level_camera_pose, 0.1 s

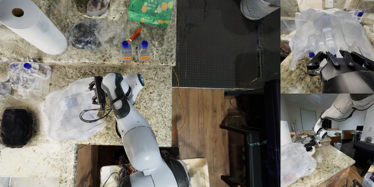R -278 991 100, -86 48 -18, -20 1 98, 48. Camera 1091, 2 99 11, 100 -2 0
R431748275414548482480501598048

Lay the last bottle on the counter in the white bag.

R431748275415548481479501598048
